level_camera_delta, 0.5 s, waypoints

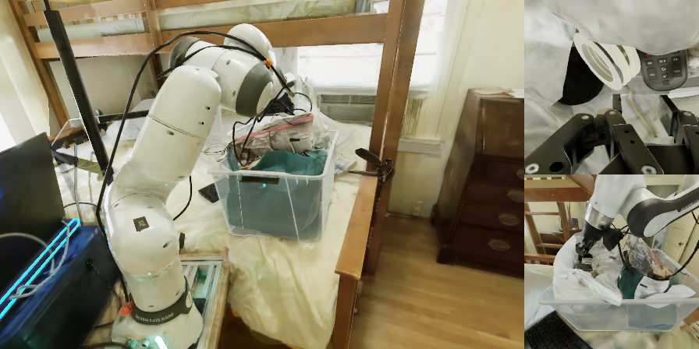R 121 349 1142, 46 81 36, -78 18 59, 36. Camera 659, -3 46 89, 100 6 0

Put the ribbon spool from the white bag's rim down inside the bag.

R445430460498500504499
